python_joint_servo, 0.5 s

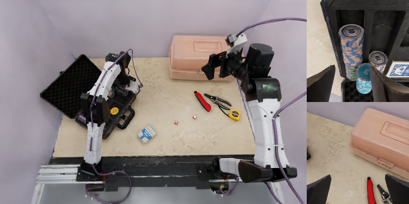R joints 0 77 98 -44 -23 -9, 374 -240 394, 85 39 -37, 42 -91 0, 90. L joints -16 137 136 -88 -1 105, 466 206 103, 1 0 -100, -85 52 -1, 58. Camera -83 7 925, 47 0 -88, -1 -100 -1
right.servo_j([0.003, 1.351, 1.719, -0.759, -0.393, -0.160])
right.gripper.move(0.090)
left.servo_j([-0.287, 2.396, 2.380, -1.532, -0.016, 1.828])
left.gripper.move(0.058)

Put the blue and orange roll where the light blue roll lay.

left.servo_j([-0.301, 2.386, 2.338, -1.506, -0.013, 1.808])
